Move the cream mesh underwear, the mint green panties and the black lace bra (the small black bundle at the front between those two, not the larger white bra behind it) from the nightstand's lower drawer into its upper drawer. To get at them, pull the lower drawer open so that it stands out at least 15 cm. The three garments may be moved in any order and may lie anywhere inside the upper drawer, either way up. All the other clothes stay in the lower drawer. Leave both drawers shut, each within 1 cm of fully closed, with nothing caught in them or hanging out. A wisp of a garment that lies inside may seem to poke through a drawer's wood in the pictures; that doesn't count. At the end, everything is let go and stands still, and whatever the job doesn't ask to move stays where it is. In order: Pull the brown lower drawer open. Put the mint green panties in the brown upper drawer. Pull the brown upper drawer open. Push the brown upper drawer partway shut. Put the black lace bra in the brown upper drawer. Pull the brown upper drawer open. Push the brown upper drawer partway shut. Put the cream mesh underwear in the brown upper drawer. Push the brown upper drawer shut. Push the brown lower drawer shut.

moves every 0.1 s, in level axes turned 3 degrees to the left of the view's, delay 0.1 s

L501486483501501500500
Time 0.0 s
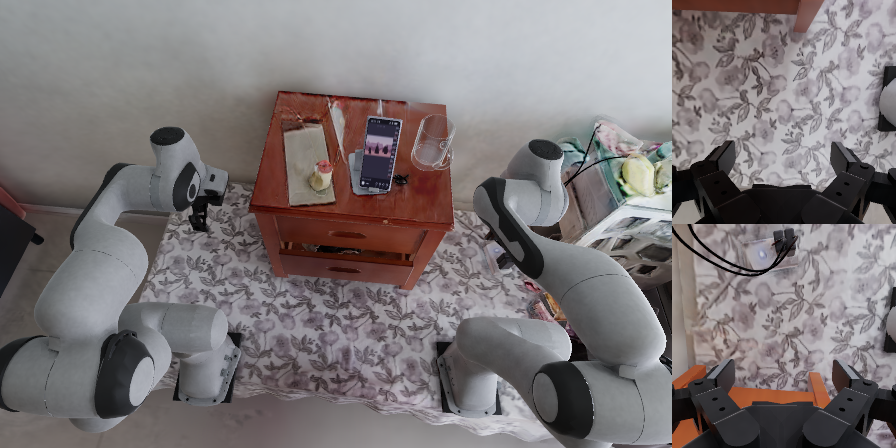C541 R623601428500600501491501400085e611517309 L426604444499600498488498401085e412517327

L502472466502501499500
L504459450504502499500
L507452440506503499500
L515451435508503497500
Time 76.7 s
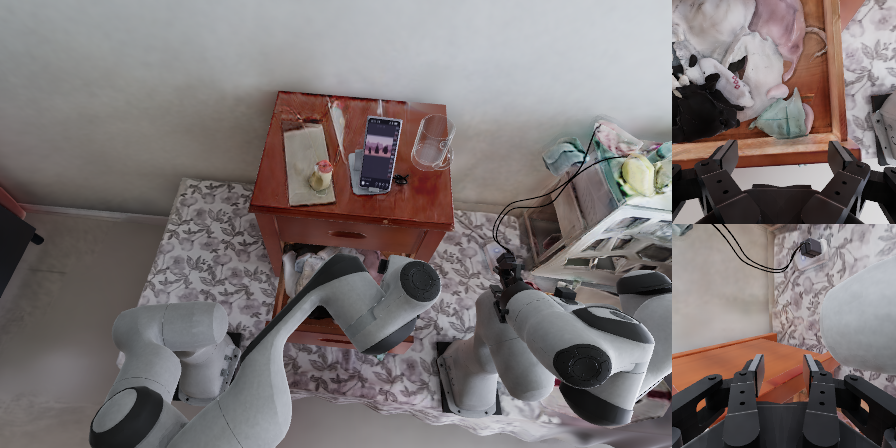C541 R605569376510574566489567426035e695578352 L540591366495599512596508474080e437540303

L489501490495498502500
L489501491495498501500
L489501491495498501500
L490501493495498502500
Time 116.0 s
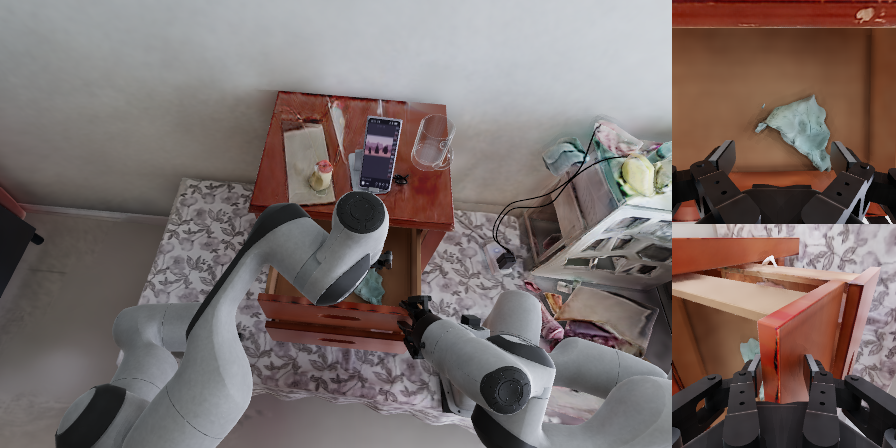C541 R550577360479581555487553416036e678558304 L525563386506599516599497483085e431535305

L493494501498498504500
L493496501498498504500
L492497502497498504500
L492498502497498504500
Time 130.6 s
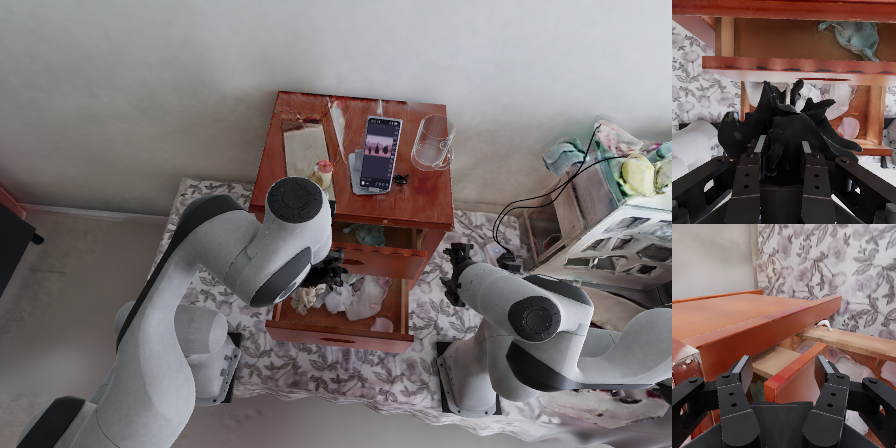C541 R577569386495581558487557419056e689561328 L499549382502599514599500487027e418536302

R460503511499495507500 L485460508500503501490
R465503510499496506500 L486464506
R468503509499496506500 L490475502499502502490
R471502507500496506500 L493486498499502503490
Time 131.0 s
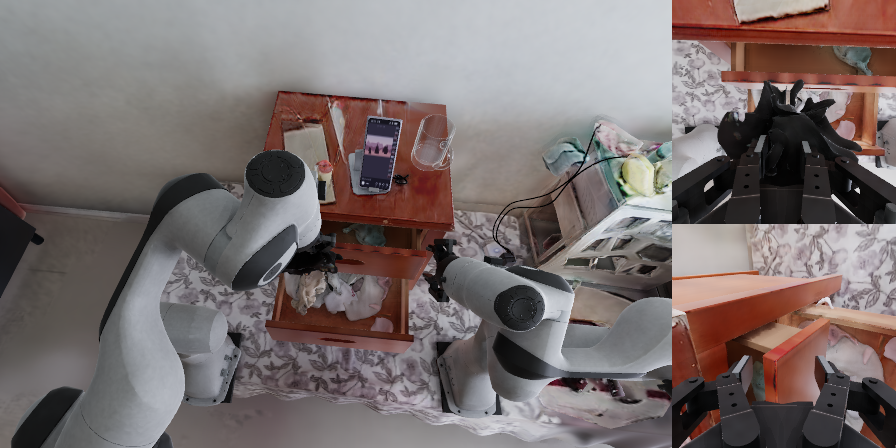C541 R567570389488582557487555418056e687555329 L496539386504599515599498487027e419533306

R474500506500497505500 L495494495499502503490
R477499505500497505500 L495497494499502503490
R480499505500497505500 L495498494499502503490
R482499505500497504500 L495498494499502503490
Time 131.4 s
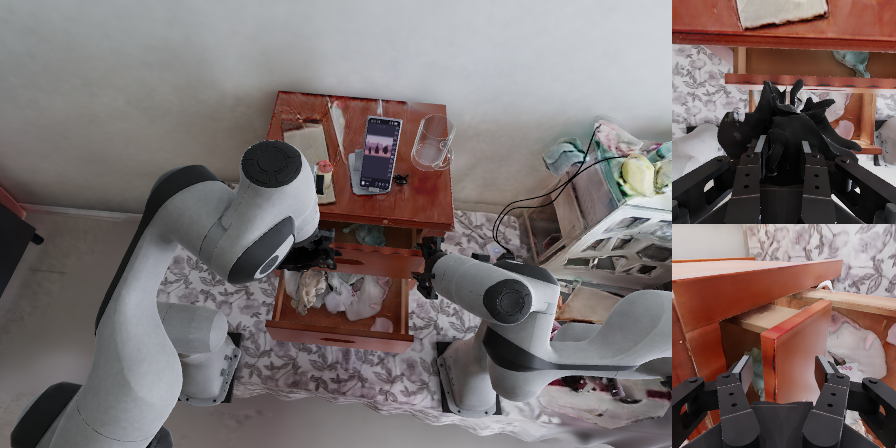C541 R561571391484582555487554417056e684550331 L496537386504599514599498487027e419531307

R484499504500498504500 L497498496500502503490
R487498503500498504500 L498498498
R487498503501498504500
R486498503501498504500
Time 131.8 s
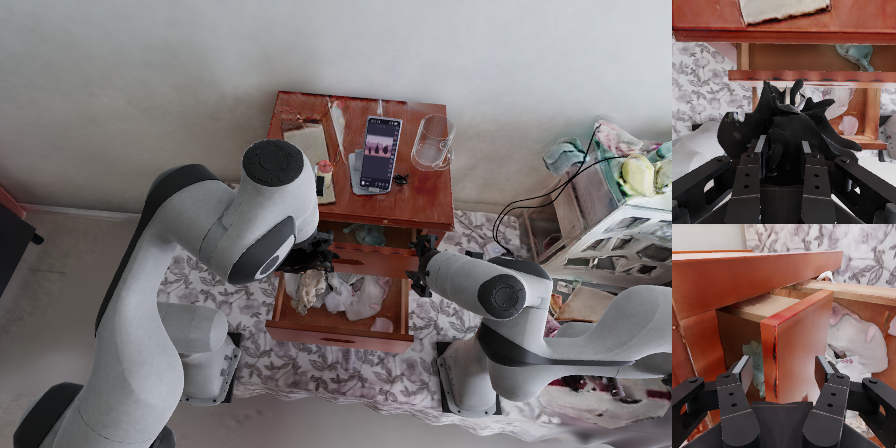C541 R558571392483582554487553416056e683548331 L495537385502599513599500485027e420531307

R488498502501498504500
R491498501501498503500
R493498501501498503500
R494498501501498503500
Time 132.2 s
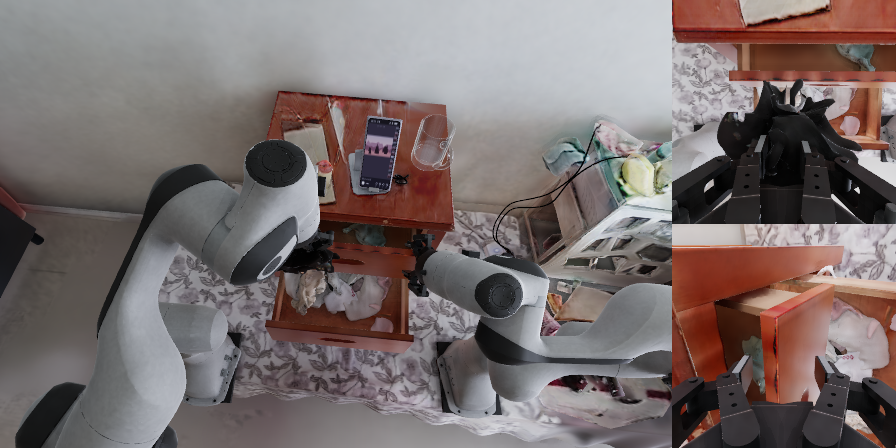C541 R556571392482582554487553416056e682546332 L495537385501599514599501485027e420531307

R494498501501498503500
R494498501501498503500
R496499500
R498500500
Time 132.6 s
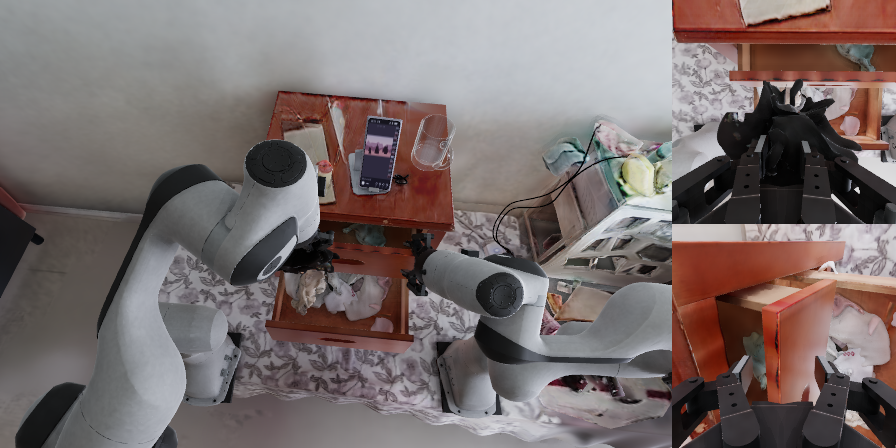C541 R555571392480581555487553416056e682546332 L495537385501599514599501485027e420532307

hold
hold
R501502500
R501502500
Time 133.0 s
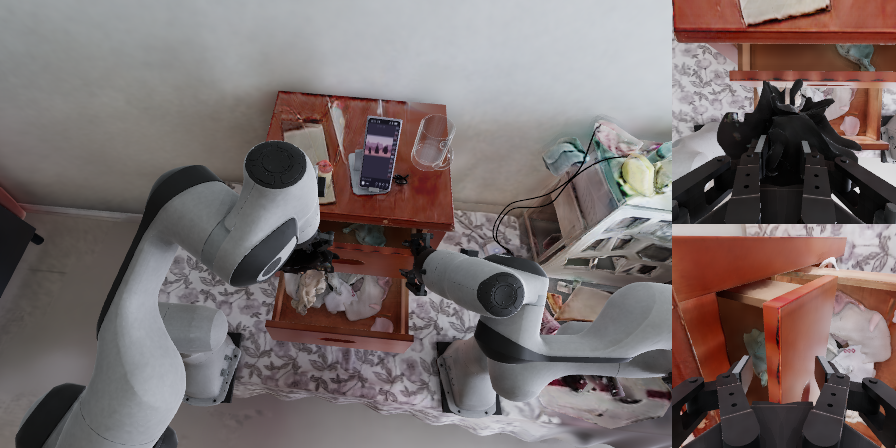C541 R555570392479581555487553416056e682546332 L495536385501599514599501485027e420532307

hold
hold
hold
hold
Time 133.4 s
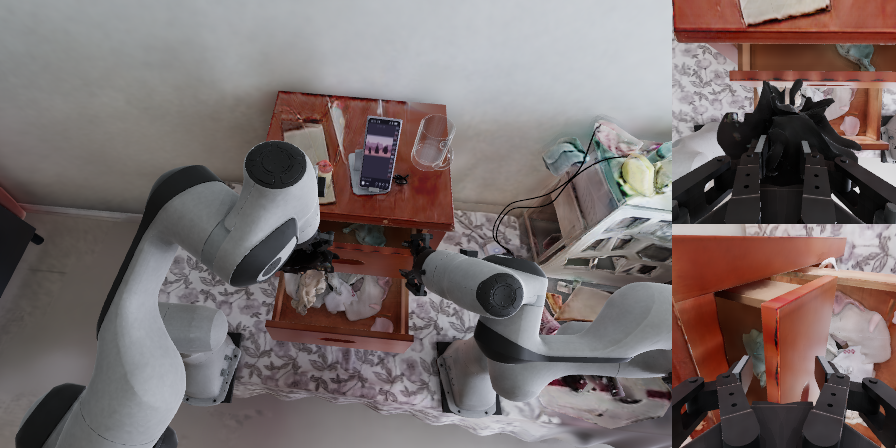C541 R555571392479581555487553416056e682547332 L495536385501599514599501485027e420532307

hold
hold
hold
hold
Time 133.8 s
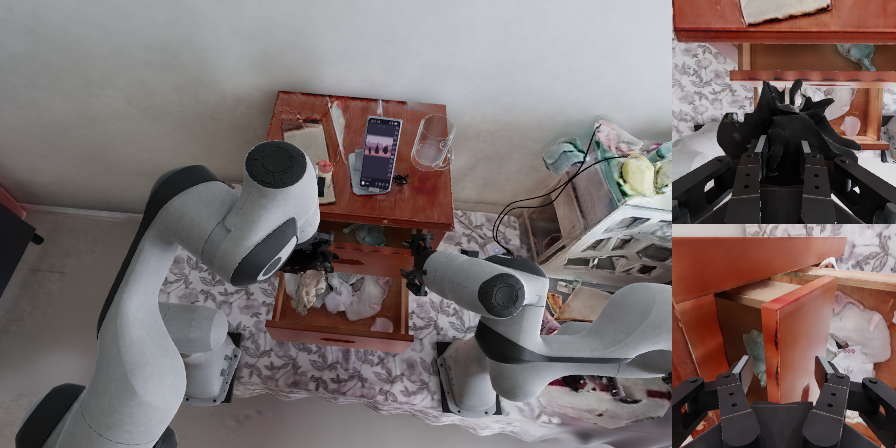C541 R555571392478581555487553416056e683547332 L495537385501599514599501485027e420532307

hold
R501504503
R501508506
R502512509
R502513510
R503514511
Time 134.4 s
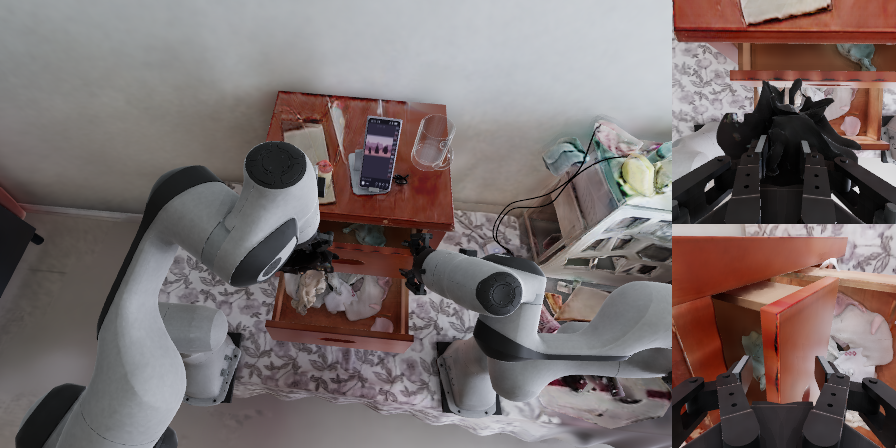C541 R555573394478581555488553416056e683547332 L495537385501599514599501485027e420532307

R504513512
R504509509
R503505506
R503501505500501500480
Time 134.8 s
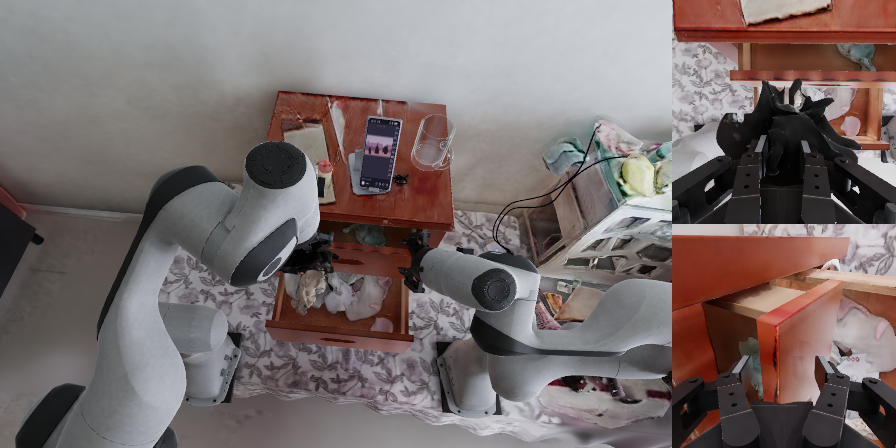C541 R555577396478581554488553416056e683548333 L495537385501599514599501485026e420532307

R502499505500501500480
R501498494500501500484
R499498483501501500494
R497498467
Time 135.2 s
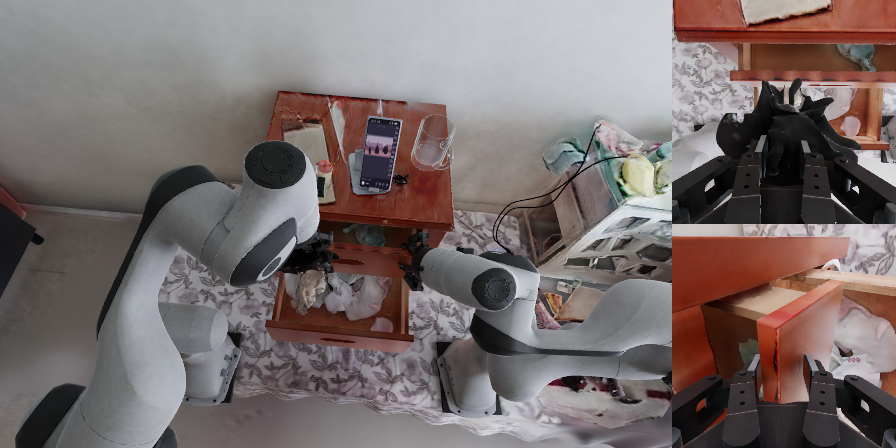C541 R555577396478581554487553416036e684548332 L495537385501599514599501485026e420532307

R494498453
R494498450
R493498446
R493498445
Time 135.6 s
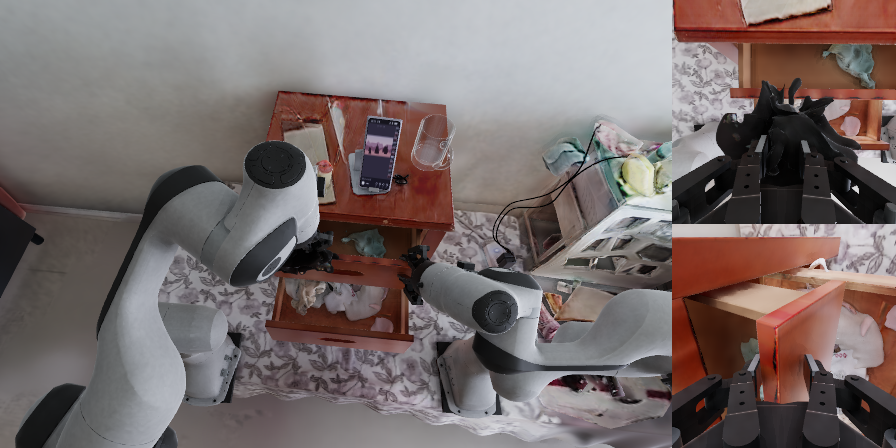C541 R554577387479580556487554417036e684549332 L495537385501599514599501485026e420532307

R494499448
R493499446
R493499445
R493499448498501498500
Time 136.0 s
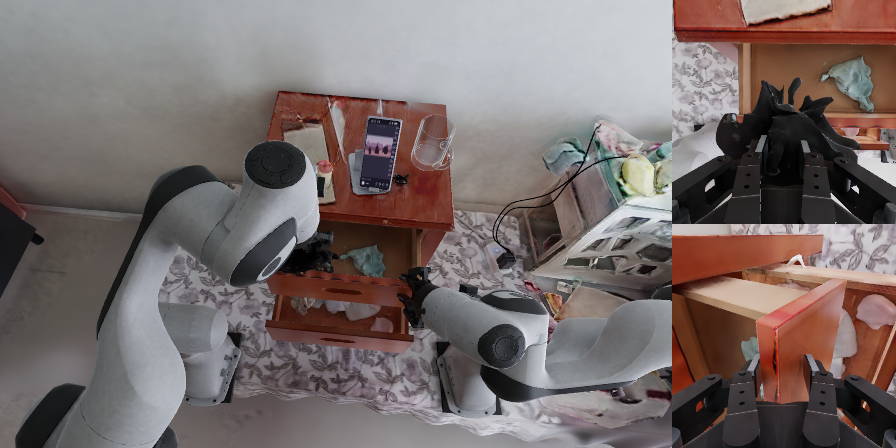C541 R552577375477579556487555417036e685549334 L495537385501599514599501485026e420532307

R494499452497501498500 L501515503
R495499457497501497500 L502530506
R495499459497502497500 L502543508
R496499466498502497500e488484493 L503538505
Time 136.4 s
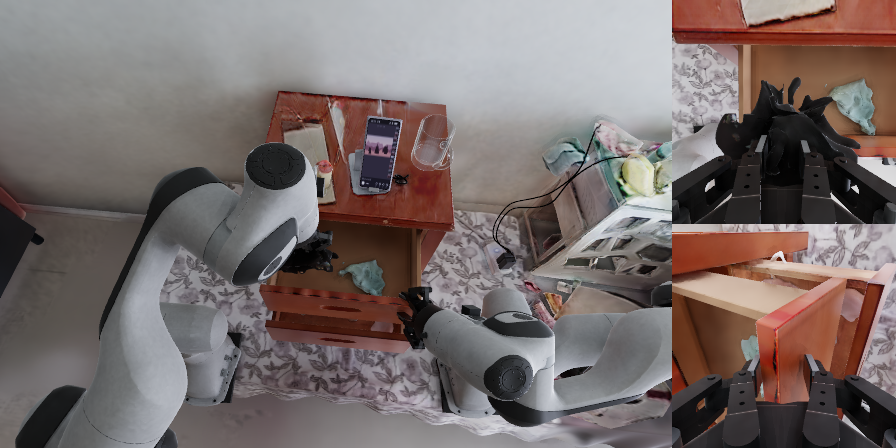C541 R551577365476579556487555417036e684548335 L494540387501599514599501486026e420533306

R497499473498501497500e490486491 L504540504
R498499480498501497500 L506542504
R499500485498502497500 L507547505
R499500487498502497500 L506537502
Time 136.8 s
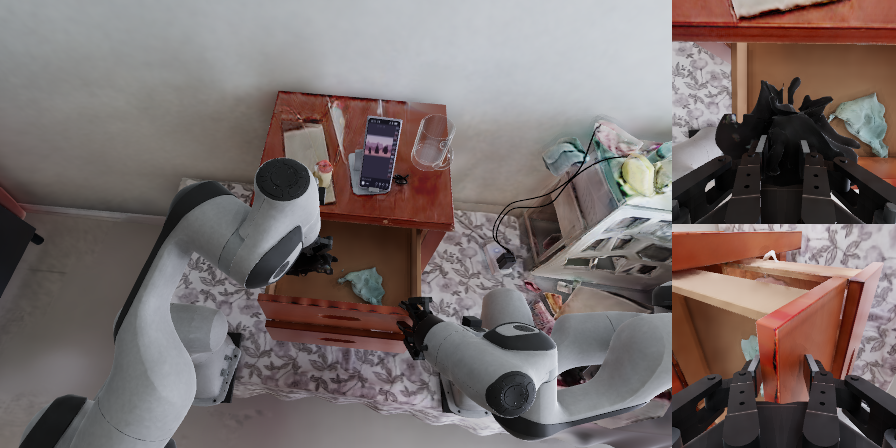C541 R550577360476579556487555417036e683547334 L495552389501599514599501486026e420536303

R500500488498502497500 L511537501
R500500489498501497500 L517537499
R500500493498501497500 L521537498
R501500496 L526540497
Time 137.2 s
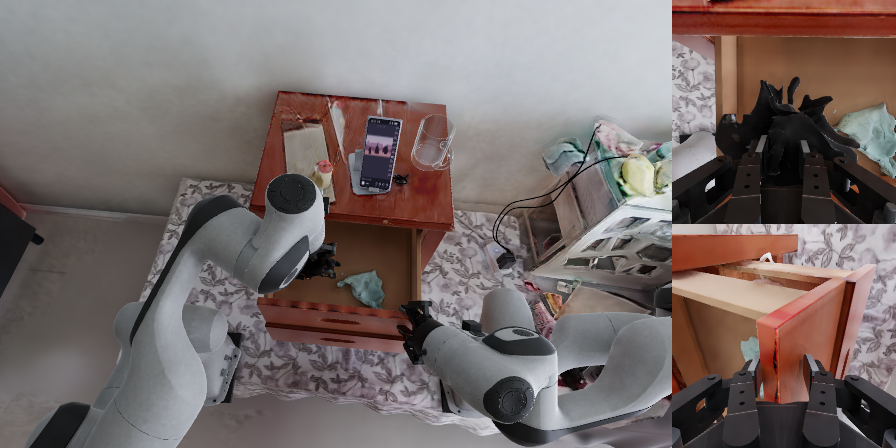C541 R550576358477580555487554417036e682546333 L497563391501599514599501486026e420538300

L529540497
Re501502495 L527534496
Re502504494 L527533496
L528533497
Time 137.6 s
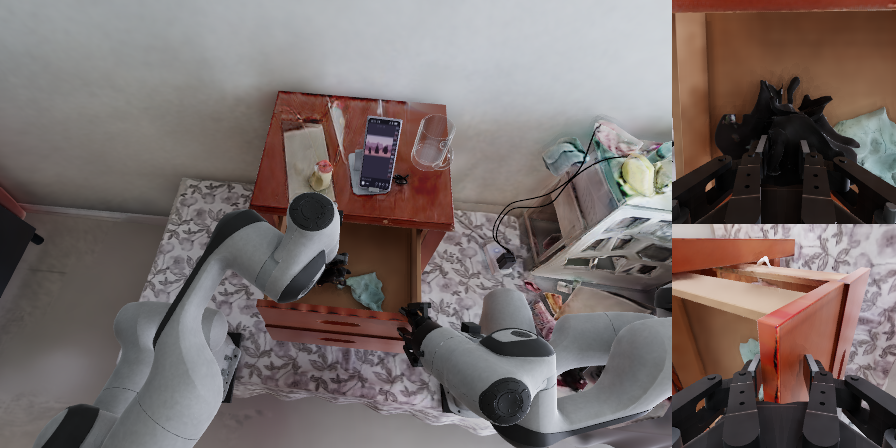C541 R550576357479581555487553416036e681544333 L504574391501599514599501484025e422540299

L528534497
L528535497
L521525497
L515514497
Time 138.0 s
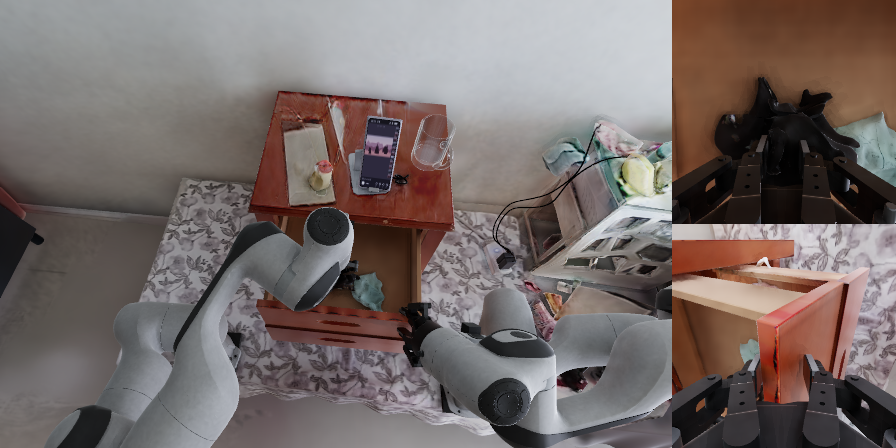C541 R550576357480581555487553416036e681544332 L510583391501599516599502484025e424541299

L511508497497498499537
L510508496497499499537
R500501502 L509508496497499499536
R500501502 L508509495497499499527
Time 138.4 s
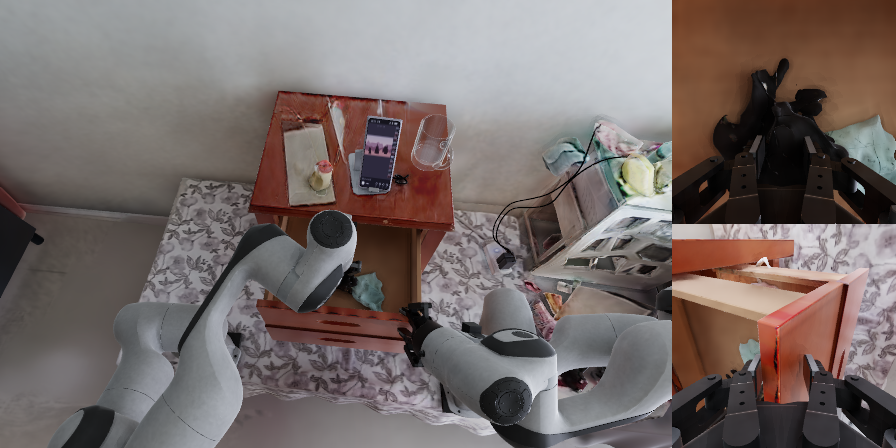C541 R550576357479581554487553416036e681545332 L511584391502599517599501484039e425541298

R499501502 L506508496497499500518
R499501502 L503506497497499500509
R498500502 L502504497
R498500502 L501502497
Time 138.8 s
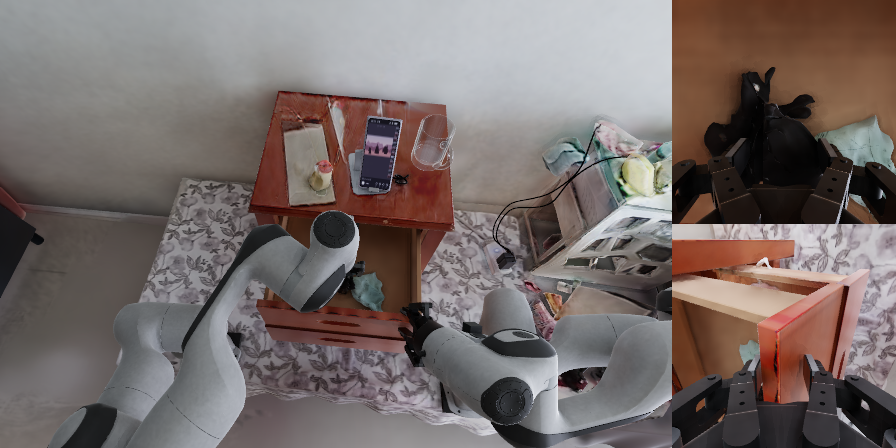C541 R550577357479581554488553416036e681545332 L513586390502599515599500485062e426541299

R498499501 L501501497
R498499501 L501501497
L501501497
L501501497
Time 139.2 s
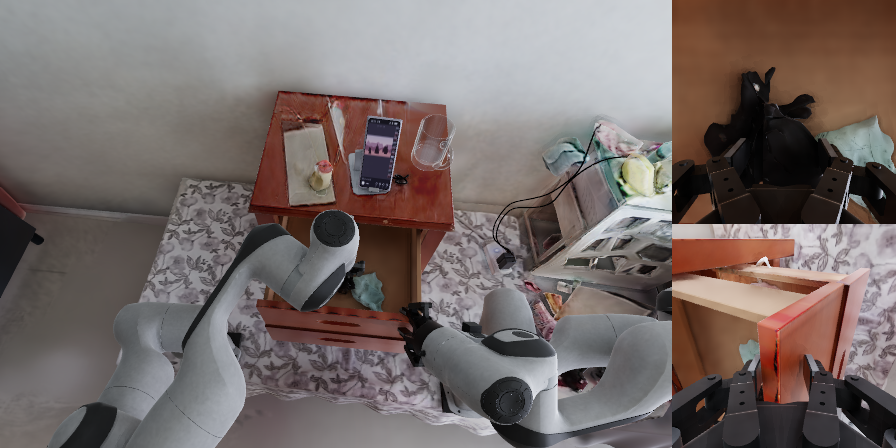C541 R550577357479581554487553416036e681545331 L513586390502599515599500485062e426541299

L501501497
L501486495
L501471493
L501469493
L498460493
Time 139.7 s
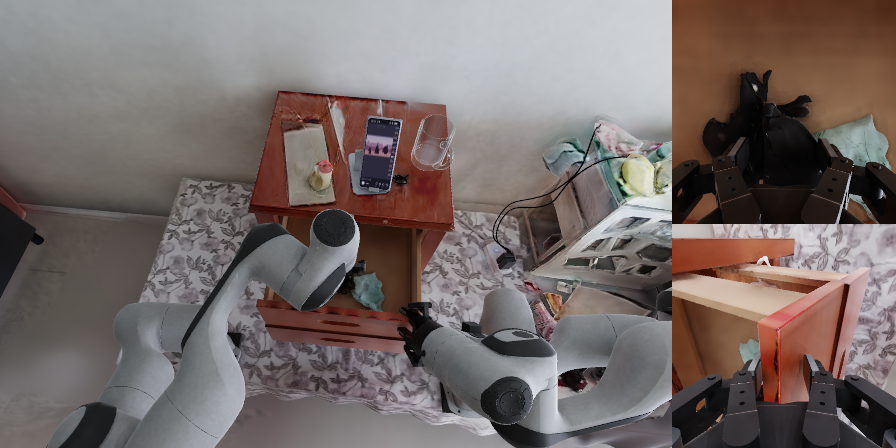C541 R550577357479581554487553416036e681545331 L514584390503599515599499485062e426540299

L497456494
L496455495
L496463496
L495467496
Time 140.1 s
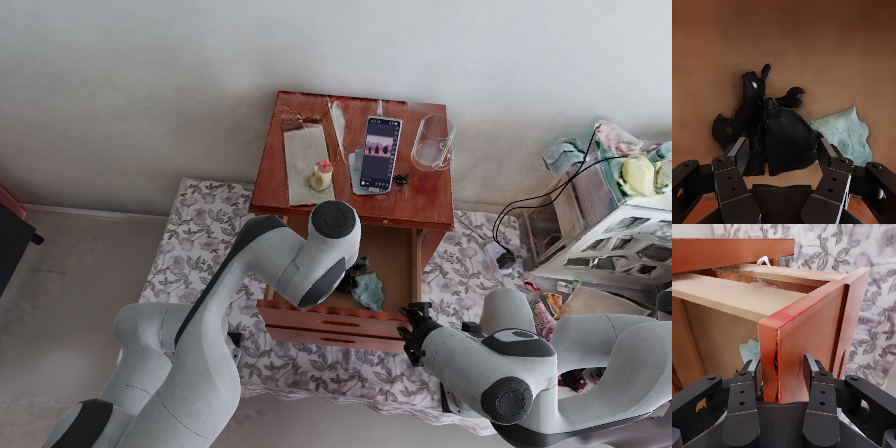C541 R550577357479581554487553416036e681545331 L514575388504599514599498485062e426539301

L494471497
L494472497
L494473497
L493474497
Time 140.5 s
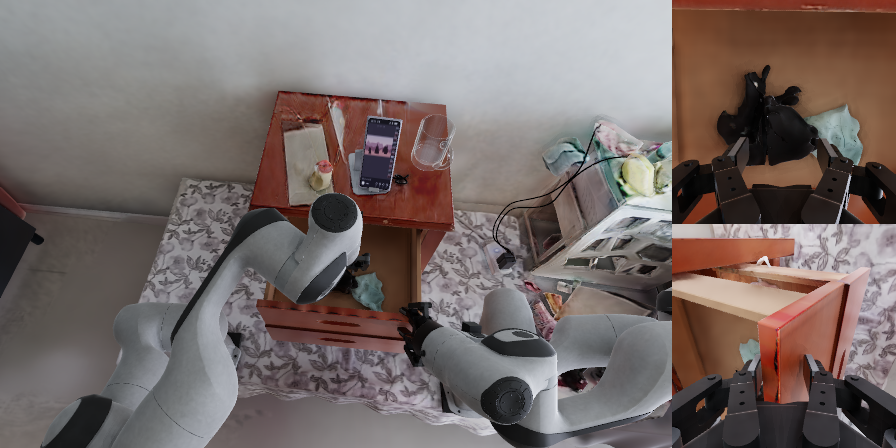C541 R550577357479581554487553416036e681545331 L514570388504599513599498485062e426537302

L493475497
L493477497
L493478497
L493478497
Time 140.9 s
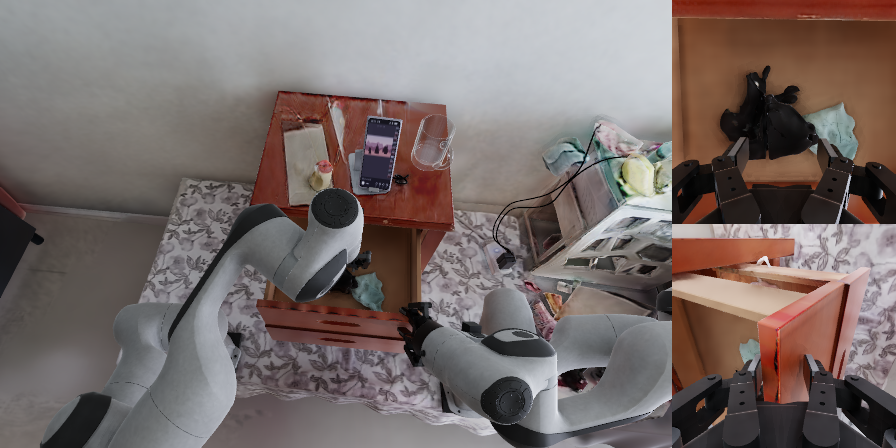C541 R550577357479581554487553416036e681545331 L515567387504599513599498485062e426536303

L493481498
L493483498
L492485498
L492486498
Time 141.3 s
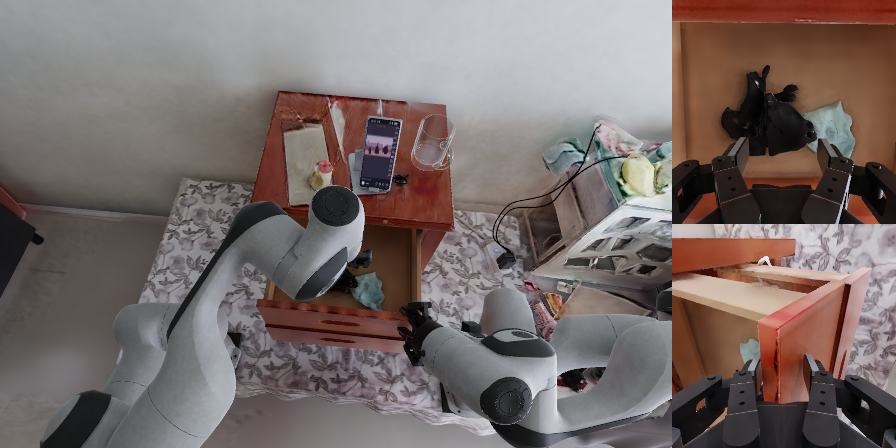C541 R550577357479581555487553416036e681545331 L515565387504599513599498485062e426536303

L492486498
L494488499
L497492499
L499497499
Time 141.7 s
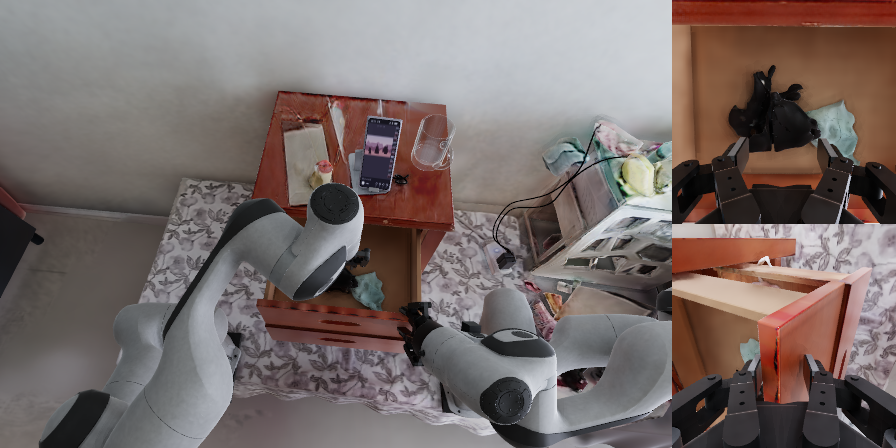C541 R550577357479581555488553416036e681545331 L513562387503599514599499485062e426536304

hold
hold
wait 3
L496498491501500501494
L492494481501500501494
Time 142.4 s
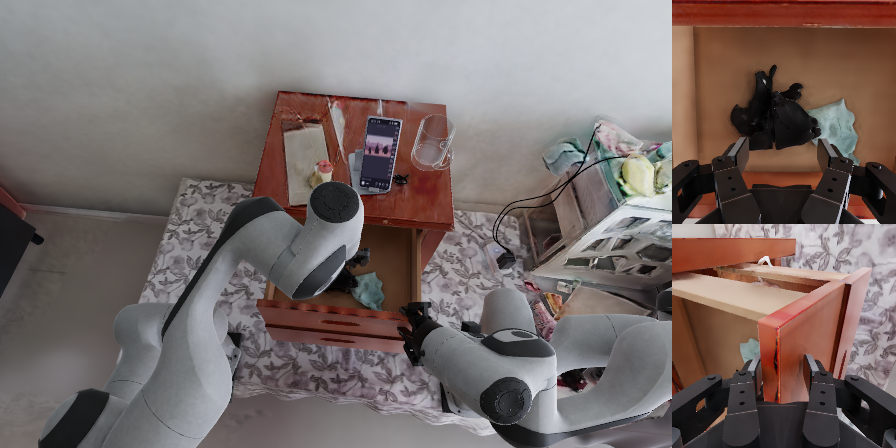C541 R550577357479581555488553416036e681545331 L513562387502599513599500485061e426535304

R502500514 L481496476504501503500
R504500528 L470498473507503505500
R507500542 L466507476510505506500
R508501550 L466517480512506507500
